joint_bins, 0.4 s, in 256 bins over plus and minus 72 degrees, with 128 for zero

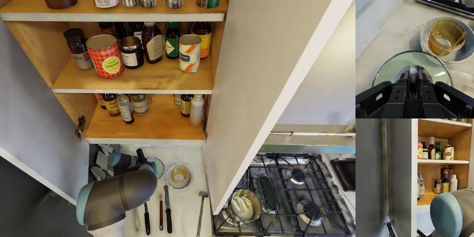R joints -173 -24 81 -152 -128 82, 712 70 149, 14 -60 -79, -97 -23 0, 13. Camera 143 -26 1305, 62 -10 -78, -16 -99 -1

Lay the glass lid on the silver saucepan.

125 122 140 118 134 113 0
